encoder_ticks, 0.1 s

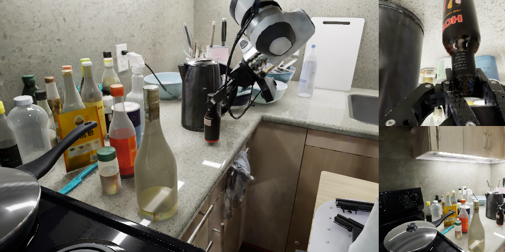R joints 5 3 -41 -142 92 150 -124, 475 -277 141, 69 9 -72, -14 99 -1, 34. Camera 159 469 422, 43 -81 -41, -88 -47 0
2105,2084,1586,433,3093,3751,638,34

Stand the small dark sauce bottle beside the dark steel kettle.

2098,2097,1583,433,3103,3724,628,0
